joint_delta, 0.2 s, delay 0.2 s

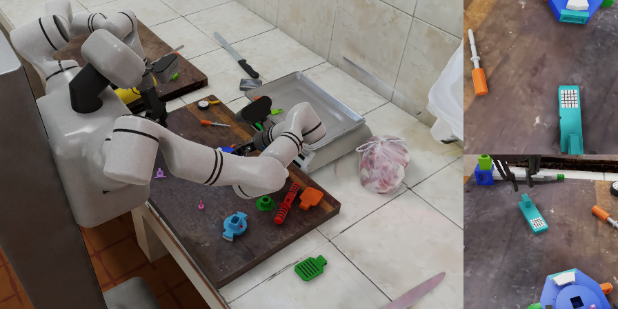R joints 51 98 -98 -51 -89 -85 96, 361 -22 91, -12 69 -71, 98 18 0, 62. L joints -25 -70 109 126 108 88 -181, 248 200 84, 13 -20 -97, -85 -53 -1, 24. Camera -221 -833 1010, 42 60 -68, 82 -58 0

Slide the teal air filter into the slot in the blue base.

R502519493504491517500500 L525478521491539474517499
